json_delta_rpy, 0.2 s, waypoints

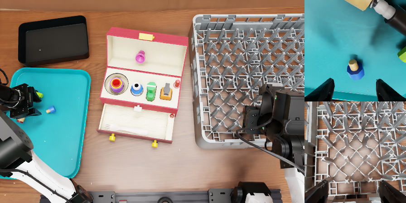R 237 -265 215, 56 -3 -82, -6 -100 0, 50. L 315 421 66, 6 -31 -95, 98 19 0, 42. Camera 32 36 907, 33 -1 -94, -2 -100 1

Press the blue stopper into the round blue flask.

{"right": {"position": {"x": -0.1, "y": 0.2, "z": 0.0}, "grip": 0.57}, "left": {"position": {"x": -2.1, "y": -5.8, "z": -7.1}, "rotation": {"roll": -2.3, "pitch": 0.6, "yaw": 3.6}, "grip": 0.49}}
